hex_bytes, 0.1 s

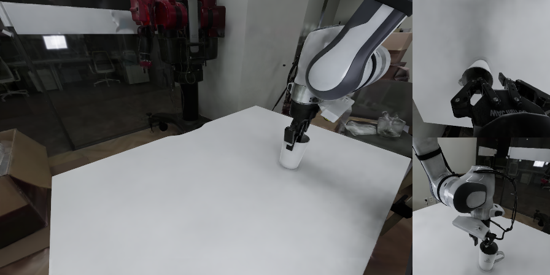R 304 330 493, 5 100 5, -76 7 -65, 46. Camera 447, 0 52 86, 100 1 0

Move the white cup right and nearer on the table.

8038008057FF7FA803F0A
